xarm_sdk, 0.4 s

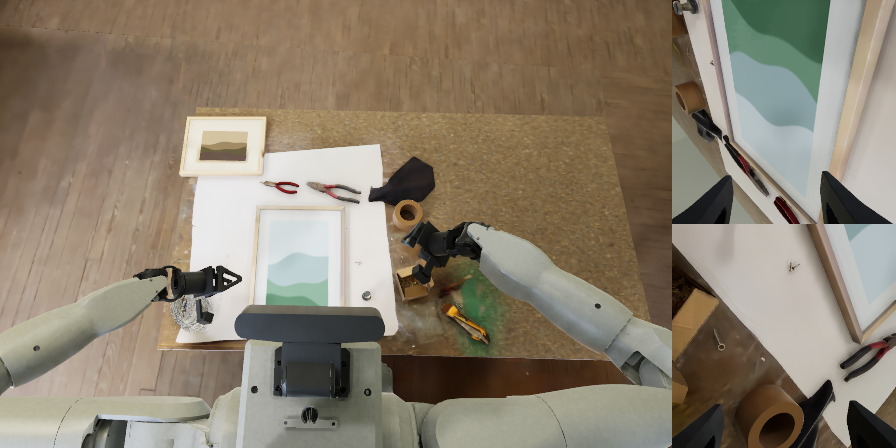R 437 -223 177, 17 49 -86, 43 75 51, 64. L 341 249 128, 22 -73 -65, -2 66 -75, 46. Camera 75 -28 1284, 35 1 -94, 4 -100 0
right.set_servo_cartesian([437.2, -223.2, 176.8, 149.4, -5.0, 152.9])
right.set_gripper_position(607)
left.set_servo_cartesian([340.6, 249.4, 128.5, -131.1, 7.8, -169.5])
left.set_gripper_position(437)

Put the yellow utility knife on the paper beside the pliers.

right.set_servo_cartesian([406.8, -264.2, 173.2, 150.5, -9.3, 141.1])
right.set_gripper_position(622)
left.set_servo_cartesian([340.4, 249.2, 128.4, -131.0, 7.7, -169.5])
left.set_gripper_position(441)
